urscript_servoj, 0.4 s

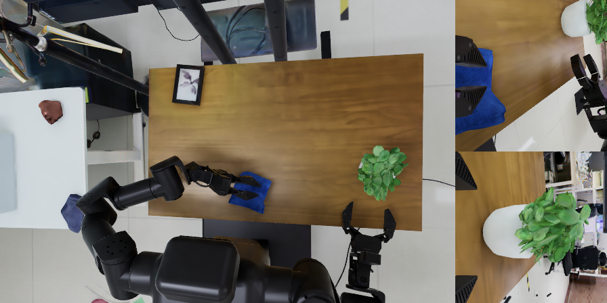R joints 79 -22 -11 -108 -33 -44 -2, 143 -449 42, 93 -16 -34, -17 -99 0, 108. L joints -27 53 -68 -130 17 27 -41, 168 -58 43, -23 -77 -60, -96 29 0, 27. Camera 310 -182 1126, 0 21 -98, 1 -98 -21
servoj([1.3856, -0.3862, -0.1934, -1.8867, -0.5729, -0.7759, -0.0288]) # right
rq_move(0) # right
servoj([-0.4787, 0.9169, -1.1901, -2.2757, 0.2993, 0.4786, -0.7149]) # left
rq_move(191) # left

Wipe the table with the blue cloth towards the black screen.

servoj([-0.4935, 0.8469, -1.2451, -2.2078, 0.2436, 0.3924, -0.8112]) # left
rq_move(193) # left
